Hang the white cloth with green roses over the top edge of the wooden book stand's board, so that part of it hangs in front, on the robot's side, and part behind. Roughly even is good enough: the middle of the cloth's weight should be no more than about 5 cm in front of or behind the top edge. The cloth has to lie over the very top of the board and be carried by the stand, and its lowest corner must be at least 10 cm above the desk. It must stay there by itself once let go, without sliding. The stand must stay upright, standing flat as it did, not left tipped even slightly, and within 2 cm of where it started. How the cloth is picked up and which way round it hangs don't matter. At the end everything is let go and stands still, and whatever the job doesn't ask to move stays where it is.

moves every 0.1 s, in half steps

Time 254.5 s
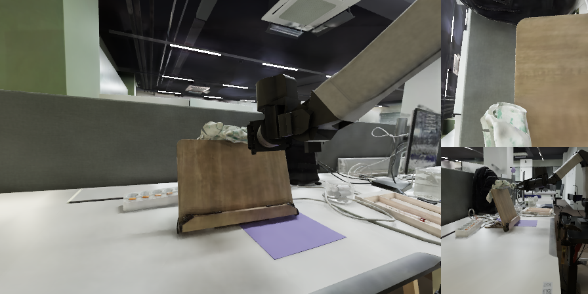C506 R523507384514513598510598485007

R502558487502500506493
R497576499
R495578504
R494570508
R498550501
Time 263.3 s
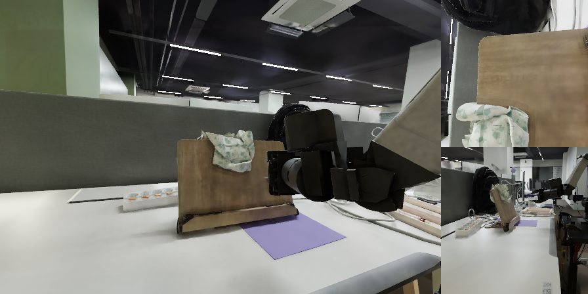C506 R531523362514514598508598485037

hold
hold
hold
hold
hold
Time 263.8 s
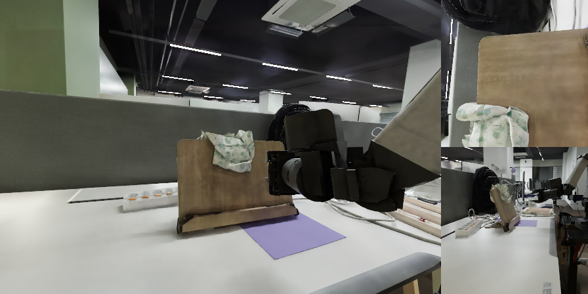C506 R531523362514514598508598485037

done
